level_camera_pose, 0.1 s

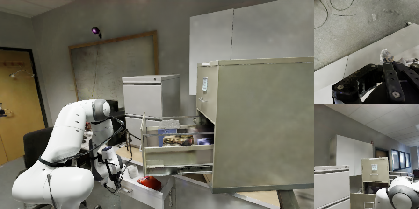R -305 823 921, 11 99 8, -54 -1 84, 1. Camera 739, -1 22 97, 100 4 0
R424706480511599508446499584001

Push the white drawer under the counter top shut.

R433707496518597519439496579000
